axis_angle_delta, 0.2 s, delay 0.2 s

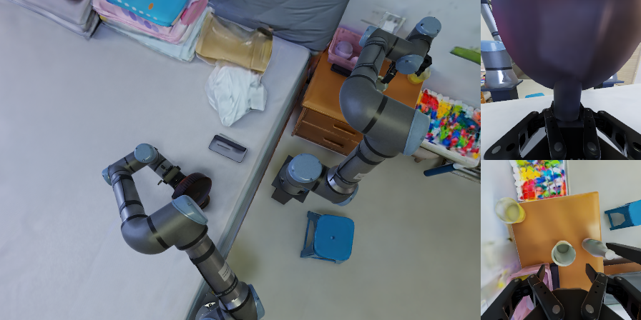R -113 -914 161, 0 0 -100, 0 100 0, 87. L 316 -35 45, -98 16 -13, 17 99 1, 50. Camera 71 23 1341, 14 -22 -97, -86 -52 0

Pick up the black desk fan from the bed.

right position: 0.0 0.0 0.0; gripper: 8.8
left rotation: -0.81 0.51 -0.30 0.1; gripper: 8.8
